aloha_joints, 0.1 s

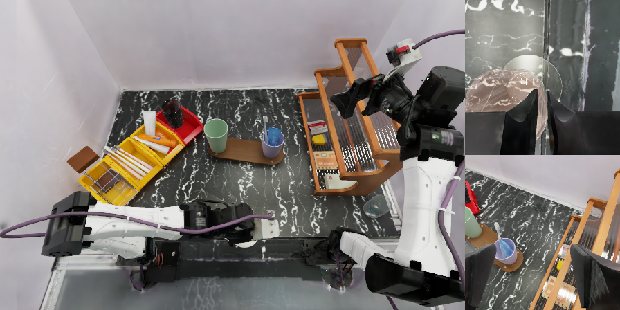R joints -14 63 81 -31 -39 -8, 324 -279 407, 89 42 -18, 43 -90 0, 89. L joints -82 76 46 -19 0 7, 44 -24 98, 8 -65 -75, -100 -4 -7, 6. Camera -123 11 849, 51 2 -86, 0 -100 -2
[-1.433, 1.322, 0.801, -0.336, 0.001, 0.114, 0.06, -0.240, 1.104, 1.413, -0.547, -0.684, -0.134, 0.99]

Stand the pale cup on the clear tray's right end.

[-1.431, 1.388, 0.762, -0.262, 0.019, 0.102, 0.00, -0.240, 1.104, 1.413, -0.547, -0.684, -0.134, 1.00]
